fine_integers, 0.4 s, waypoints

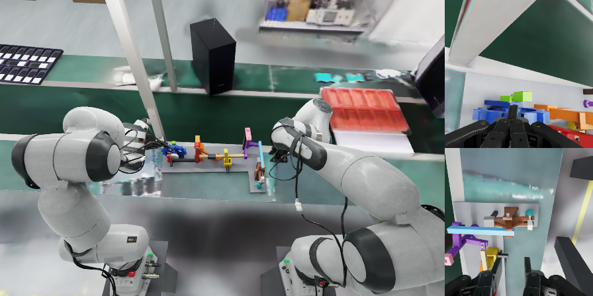R 400 -211 281, 2 25 -97, -100 -8 -4, 32. L 519 290 145, 39 -51 -77, 5 -82 57, 0. Camera -132 6 1185, 53 0 -85, 4 -100 2
40010,-21093,28068,-21626,19867,2303,3199,51860,29045,14523,24979,2181,4910,0

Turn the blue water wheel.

40007,-21090,28063,-21625,19865,2303,3180,50981,25601,16091,26920,1901,4913,0
